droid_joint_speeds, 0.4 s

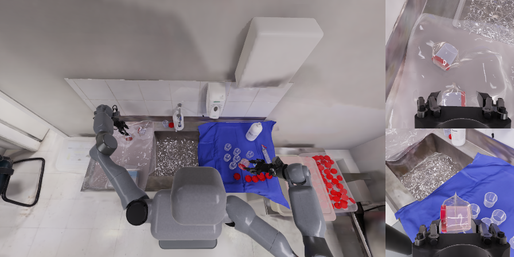R joints -5 -47 -28 122 68 -24 -66, 259 -367 642, 34 48 -81, 75 -66 -7, 54. L joints 136 53 -48 -34 -72 -9 75, 577 485 453, 0 -27 -96, -95 -30 8, 67. Camera -20 -11 1637, 47 -2 -88, 0 -100 2

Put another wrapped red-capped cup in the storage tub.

[0.00, 0.00, 0.00, 0.00, 0.00, 0.00, 0.00, 0.42, 0.23, 0.06, -0.01, 0.38, 0.02, -0.07, 0.17, 0.24]
